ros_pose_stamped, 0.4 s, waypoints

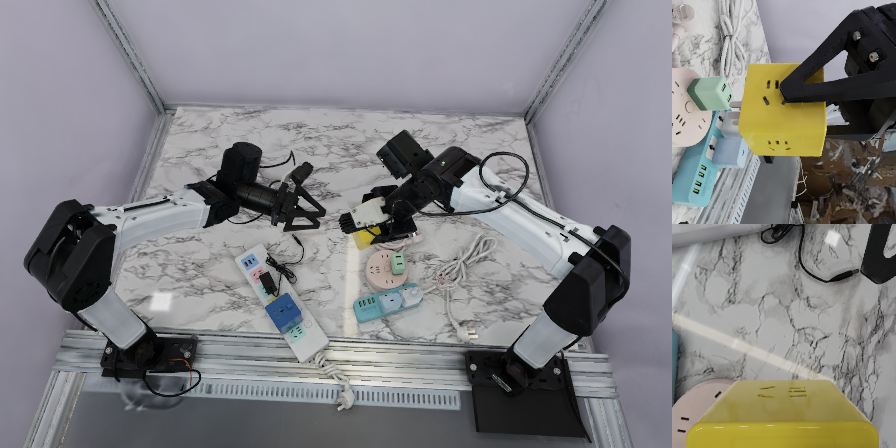R 243 -78 188, -3 49 -87, 91 38 18, 59. L 257 34 198, -20 -95 -23, -18 -20 96, 81. Camera -114 -29 872, 47 3 -88, 4 -100 -1
right_pose: {position: {x: 0.2432, y: -0.0784, z: 0.1878}, orientation: {x: -0.517, y: -0.818, z: -0.204, w: 0.149}}
right_gripper: {position: 0.0595}
left_pose: {position: {x: 0.2572, y: 0.0335, z: 0.1984}, orientation: {x: 0.774, y: -0.134, z: -0.023, w: 0.619}}
left_gripper: {position: 0.0812}

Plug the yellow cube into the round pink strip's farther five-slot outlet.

right_pose: {position: {x: 0.2615, y: -0.1176, z: 0.1606}, orientation: {x: -0.610, y: -0.762, z: -0.144, w: 0.159}}
right_gripper: {position: 0.0181}
left_pose: {position: {x: 0.2522, y: 0.0484, z: 0.2031}, orientation: {x: 0.771, y: -0.136, z: -0.028, w: 0.622}}
left_gripper: {position: 0.0817}
